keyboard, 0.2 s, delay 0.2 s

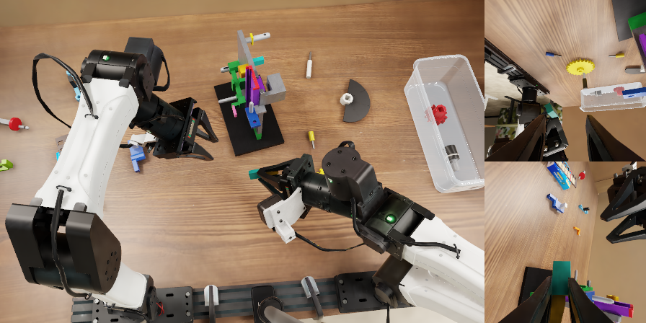R 37 692 248, -79 46 41, -25 -85 47, 15. L -65 666 293, 63 77 -11, 20 -2 98, 34. Camera 891, -1 93 37, 100 1 0

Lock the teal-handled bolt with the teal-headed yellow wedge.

R> x15 L> d10 f3 s1 k8 q3 x1
